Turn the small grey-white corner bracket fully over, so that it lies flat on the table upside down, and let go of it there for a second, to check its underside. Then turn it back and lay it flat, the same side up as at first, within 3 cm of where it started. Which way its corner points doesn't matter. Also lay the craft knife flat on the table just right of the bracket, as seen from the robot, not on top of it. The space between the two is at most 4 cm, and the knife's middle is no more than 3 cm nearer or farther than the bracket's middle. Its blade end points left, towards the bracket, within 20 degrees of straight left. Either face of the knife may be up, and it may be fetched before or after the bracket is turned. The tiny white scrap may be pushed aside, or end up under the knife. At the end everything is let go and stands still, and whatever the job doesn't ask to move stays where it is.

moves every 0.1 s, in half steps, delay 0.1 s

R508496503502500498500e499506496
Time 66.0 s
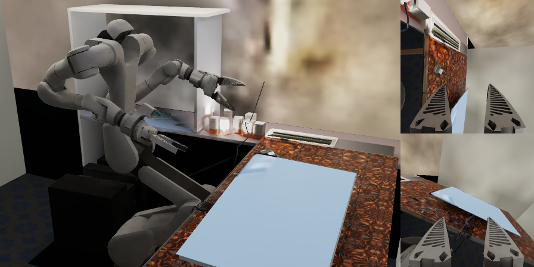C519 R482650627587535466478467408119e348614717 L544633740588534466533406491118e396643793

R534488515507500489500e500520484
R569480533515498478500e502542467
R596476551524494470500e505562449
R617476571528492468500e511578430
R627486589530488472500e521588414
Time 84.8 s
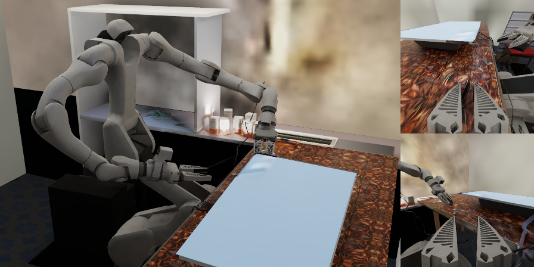C519 R506684650596517521521500402063e362617613 L565694693483568428402499522035e509601789

L504498497
L502498498
hold
hold
hold
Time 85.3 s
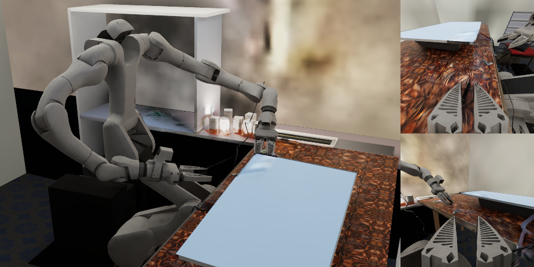C519 R506685649596518521521499402063e362617613 L565694693483567428402499522035e509601789

L500500498502500500464
L500500498502500500464
L500500502502500500484
L503502504502500500492
L500502502502500500493
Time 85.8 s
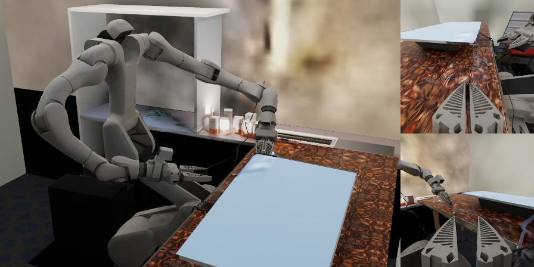C519 R506684649596518521521499402063e362617613 L565694692484568428402499522008e509601789

L500502500500500500493
L491486491e502482514
L483470482e502474528
L469464464500496498493
L450472446500494498493
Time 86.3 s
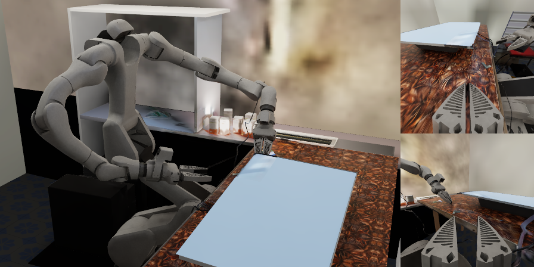C519 R506684649596518521521499402063e362617613 L562691689484568428402499521008e509599792

L424490434500494502493
L417494425500492502493
L414498419500492502493
L418502416500492502493
L425504411500492502493
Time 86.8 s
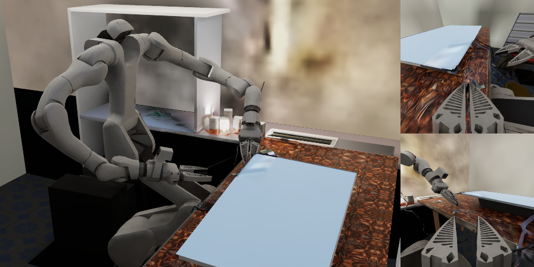C519 R506684649596518521521499402063e362617613 L545688669490568427401500513007e506601797

L424504405500494502493
L429504407500494502493
L433504406498494502493
L446506429
L457510449
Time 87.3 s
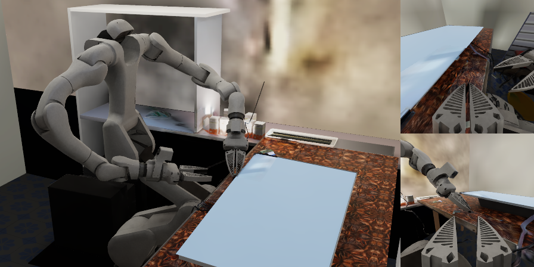C519 R506684649596518521521499402063e362617613 L530689648494568427400500508007e506607790

L476508475
L489506491
L498504500
L498504500
hold
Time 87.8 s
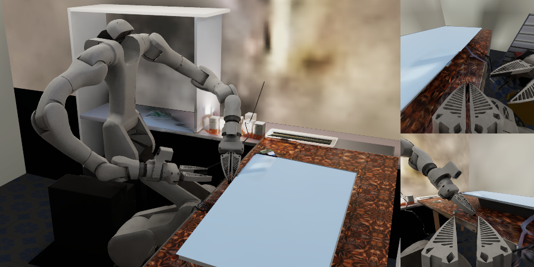C519 R506684649596518521521499402063e362617613 L527690645494568427400499508007e505610787

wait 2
L500506500500492500493
L500510500500484500493
L492510499500484500493
L492512499500486502493
L492510499500492502493
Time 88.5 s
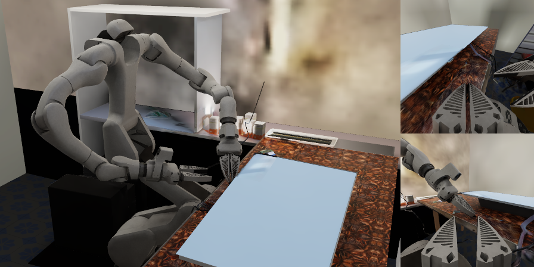C519 R506684649596518521521499402063e362617613 L528693645502568427400500497007e503613788

L494510499
L496502499498500500519
L498502498500500500519
L500500500500500500516
hold
